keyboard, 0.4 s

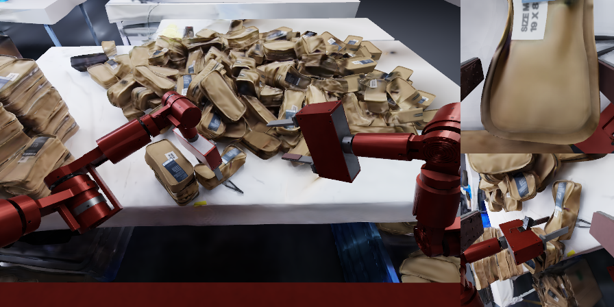R 128 397 387, -56 57 60, 46 82 -35, 93. L -68 608 458, 23 97 8, 67 -10 -73, 93. Base. Head 0 49. Camera 653, 0 76 66, 100 0 0

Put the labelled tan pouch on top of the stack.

L> d9 f11 s3 e1
